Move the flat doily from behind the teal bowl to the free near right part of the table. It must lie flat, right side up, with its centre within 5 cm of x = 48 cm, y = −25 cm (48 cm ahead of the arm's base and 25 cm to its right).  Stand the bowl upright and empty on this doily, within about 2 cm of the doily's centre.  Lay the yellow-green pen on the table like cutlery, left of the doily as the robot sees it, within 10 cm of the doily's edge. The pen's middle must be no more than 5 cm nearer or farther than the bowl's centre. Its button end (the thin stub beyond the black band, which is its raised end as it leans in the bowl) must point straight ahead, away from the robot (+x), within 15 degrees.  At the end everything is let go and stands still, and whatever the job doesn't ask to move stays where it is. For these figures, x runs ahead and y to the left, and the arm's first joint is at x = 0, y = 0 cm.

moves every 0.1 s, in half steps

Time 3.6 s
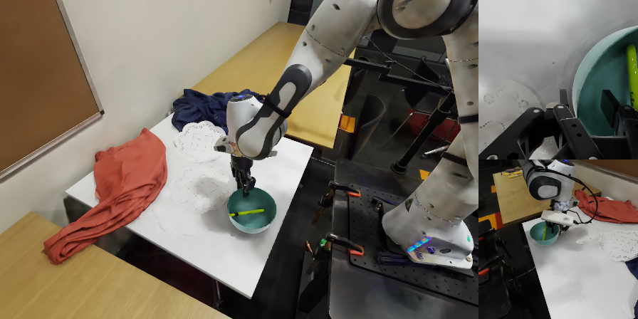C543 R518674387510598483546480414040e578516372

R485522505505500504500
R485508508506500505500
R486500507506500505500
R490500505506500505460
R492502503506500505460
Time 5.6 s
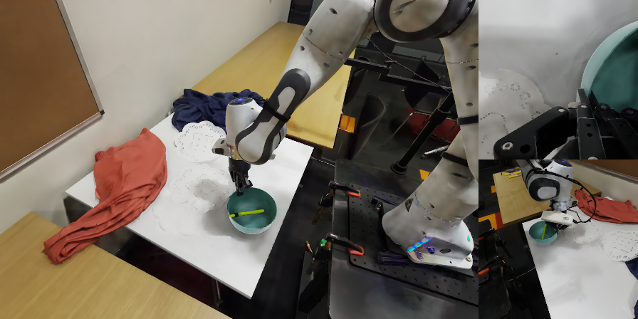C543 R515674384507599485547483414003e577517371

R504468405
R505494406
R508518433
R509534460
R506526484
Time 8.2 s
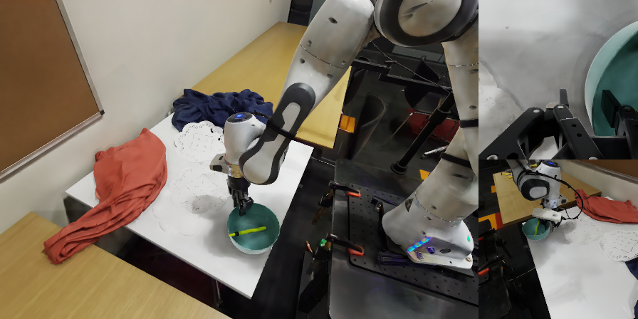C543 R515677370508599485547483413040e575517366

R502468504
R498438509
R473412534503500503500
R449396559506500505500
R418418591512500508500
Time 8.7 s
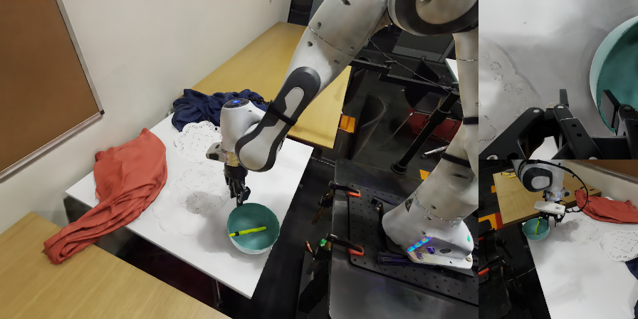C543 R511666375507599487547485413040e578513365

R395450610516500509500
R382490623519500509500
R375518625519500509500
R387566605516500506500
R400604587513500503500
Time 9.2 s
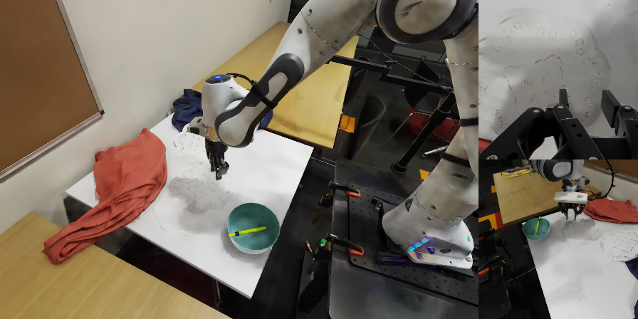C543 R492661396500600497547497412040e575518368

R422632562508500499500
R436646545506498500500
R452626530
R462602522
R467578516506498502500
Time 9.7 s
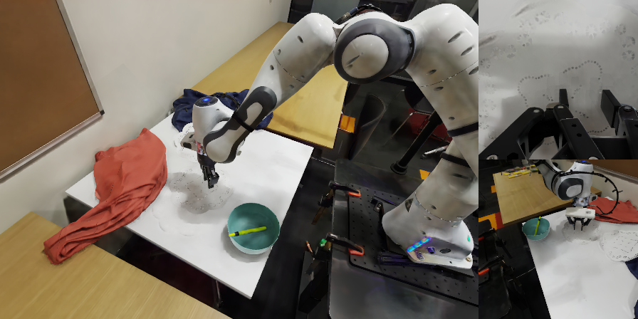C543 R486682402502600497546497411040e566537373

R470562513506498502500
R474542512507498504500
R478528510507496504500
R482518508507496504500
R483518507506498502500
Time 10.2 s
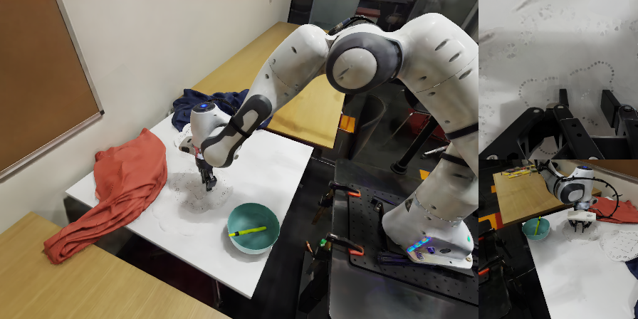C543 R484686403502600498546497411040e565542373

R486518507506498502500
R486518507506498502500
R489518504
R492518503
R493516502
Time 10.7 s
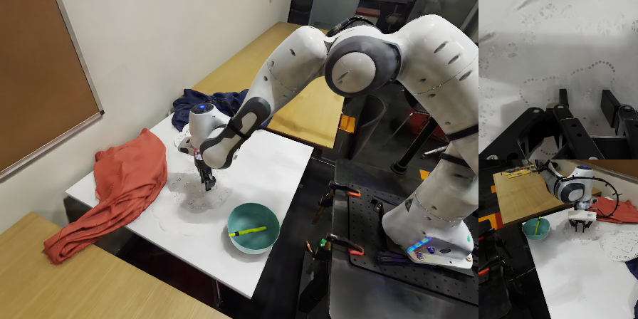C543 R483686403502600500547499412040e564542372

R493516502
R493516502
R521516497
R549516492
R590514486
R630514479
R670514482
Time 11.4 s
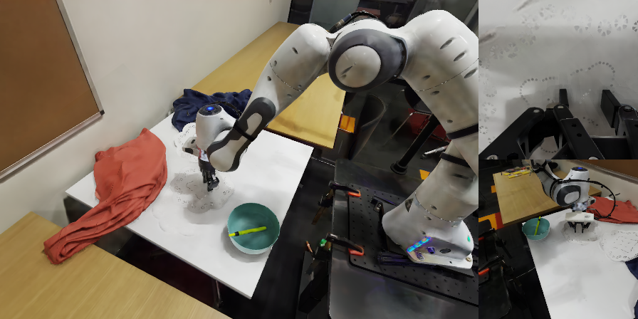C543 R487686403497600502547503412040e565539373

R698514487497500495500
R707514500497498492500
R709516513495496490500
R702516530495496490500
R693516544495494493500
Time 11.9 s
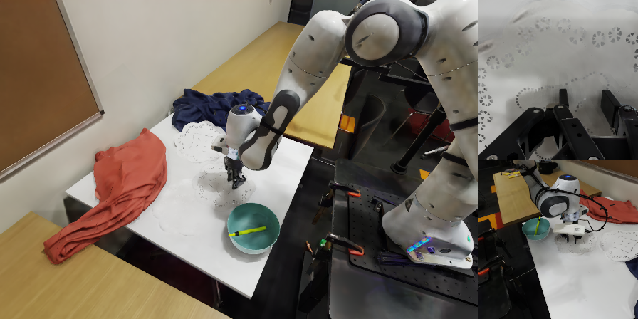C543 R512686408498600502545503411040e573529378

R681514557497494495500
R673514564497494495500
R662514570497494495500
R654514573495494496500
R645514577497494497500
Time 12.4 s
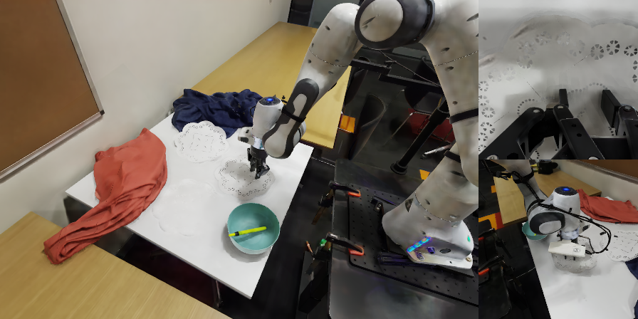C543 R535686424499600501545502411041e583525388

R641514578497494497500
R623514565496492499500
R609514555496492499500
R578514526496494499500
R551514502496494499500
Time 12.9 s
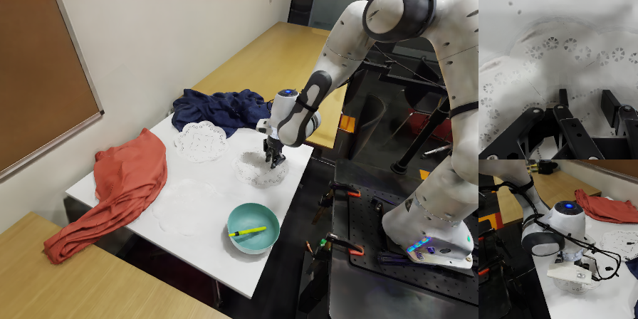C543 R551686439500600502545502411041e593525396

R532514485496494499500
R521514479496494499500
R521514479497494500500
R521512479497494500500
R521512479497494500500
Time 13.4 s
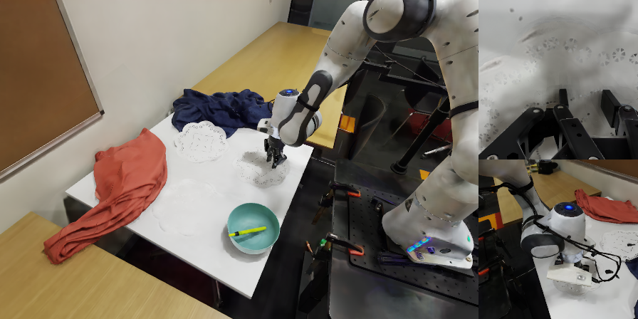C543 R552686439500600502546501411041e593525396

R521512479497496500500
R521512479
R517474483
R515436489
R493404459493496499500
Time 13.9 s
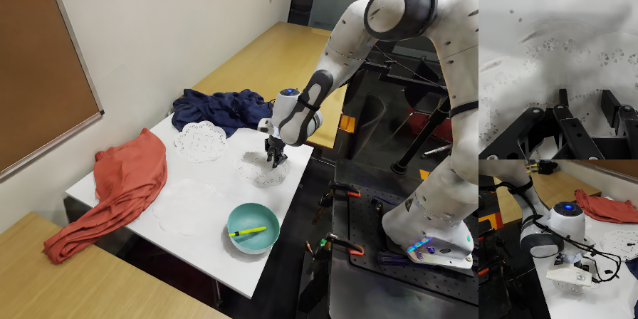C543 R553685439500600501546501411041e594523395

R470376431491496498500
R444374390490496496500
R432388359490498496500
R431406339490502494500
R431418333488502492500
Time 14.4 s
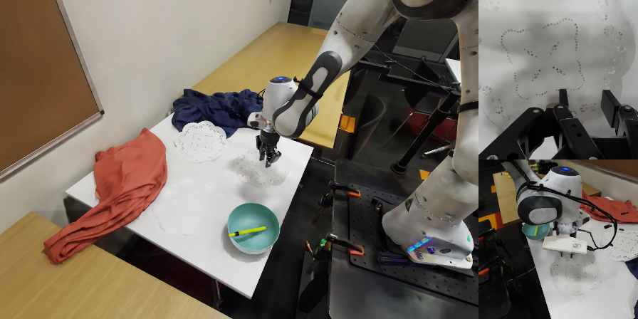C543 R539669421501600496549496413041e595512386

R432424334488504492500
R433424343490504494500
R435426347491504492500
R436426351491504492500
R439446351491504492500
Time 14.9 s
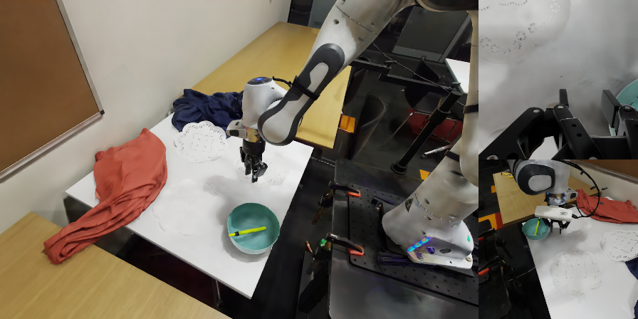C543 R524660392505599490549488413041e590506374

R438466355491504492500
R451494383492504493500
R463514409494504495500
R479516448495504496500
R490512475494506498500
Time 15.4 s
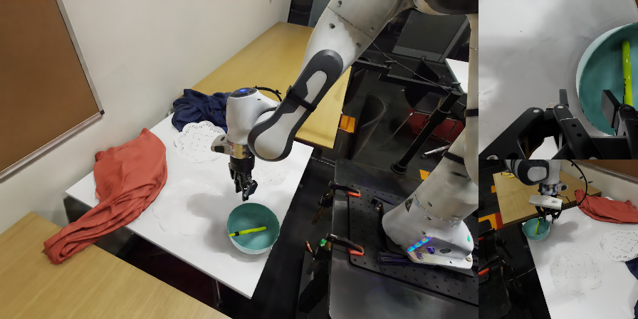C543 R516660373508599487549484414041e586507368

R491504492496506499500
R491496498
R493492499
R494490498
R497492497
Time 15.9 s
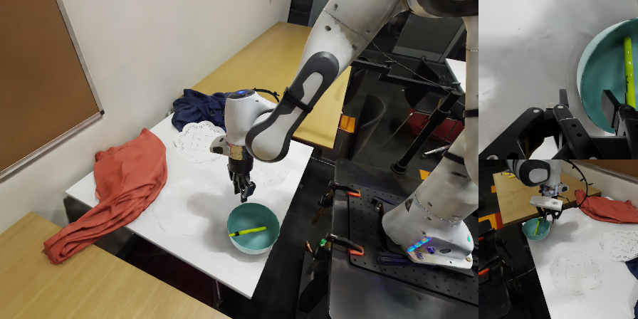C543 R515661373508599486547484413041e585508369

R500492497
R501494496
R503494497
R503494497
R503494497
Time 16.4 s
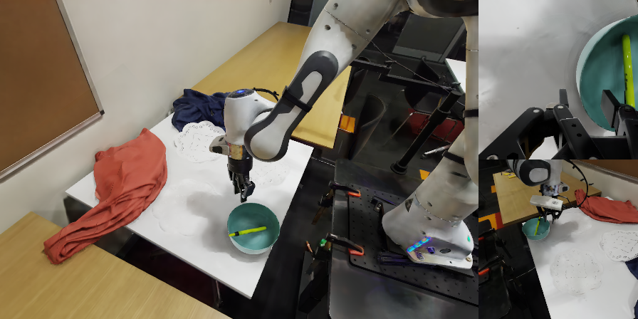C543 R515661372508599485546483413041e585508369

R501496498
R503496500
R502496501
R502496501
hold
hold
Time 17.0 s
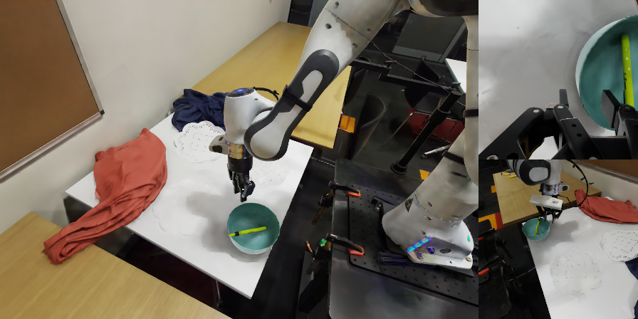C543 R515660372508599485546483413041e585508369

hold
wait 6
R505522497
R508542494
R511570491
R506594490
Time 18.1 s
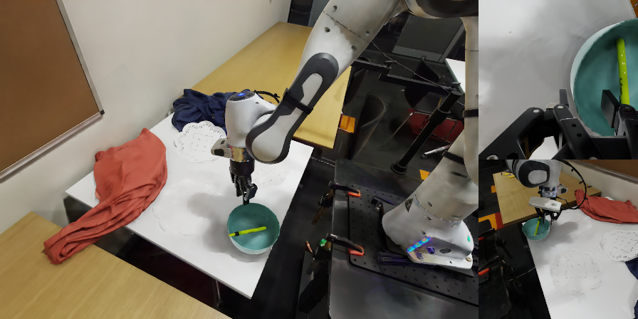C543 R517663370510598484546481413041e584509370

R501594496
R496586499
R489562504505498504500
R482540508506498505500
R478526513507500504500
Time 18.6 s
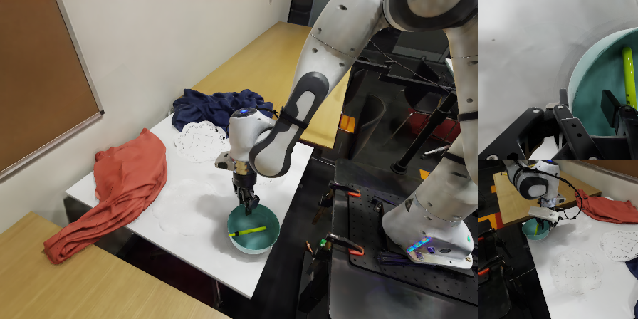C543 R520673368510598482546479414041e580515372

R477520514507500504500
R478518513507500504460
R481520513507500504460
R485518508505500504464
R489516504503500503474
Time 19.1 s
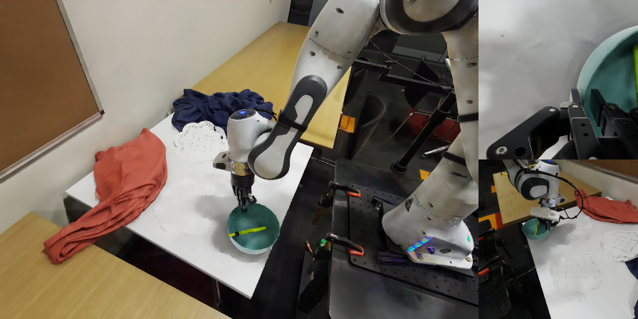C543 R518675370508598485547483413012e579516371

R495510503502500501483
R497504503500500500493
hold
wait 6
R503486505
R502470510
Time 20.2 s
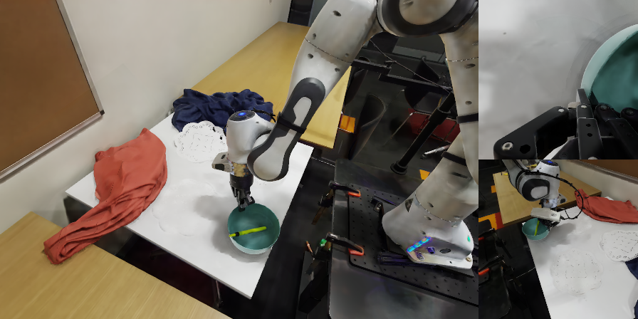C543 R517675370508599485546483413004e578516372

R504452514
R507432517
R511436509
R514442499
R515456489
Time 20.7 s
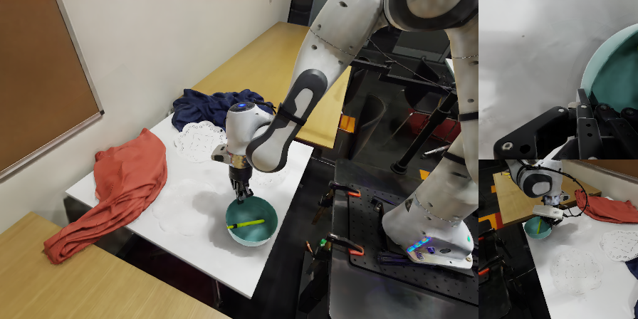C543 R515671375507599487545485412003e580514372

R517466483497496497497
R519470482497496497497
R520470483497496497497
R519472485
R514476491
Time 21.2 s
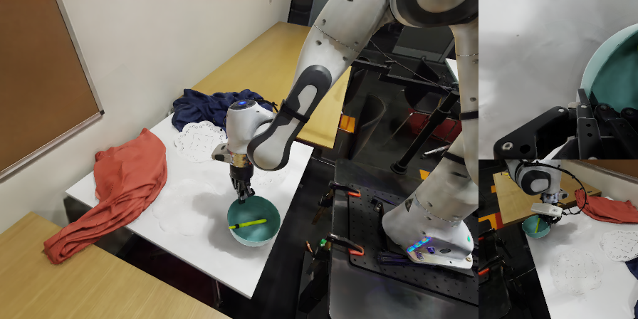C543 R517668373508599486546484413003e582512371

R510484495
R504494498
hold
R498506499
R496506499
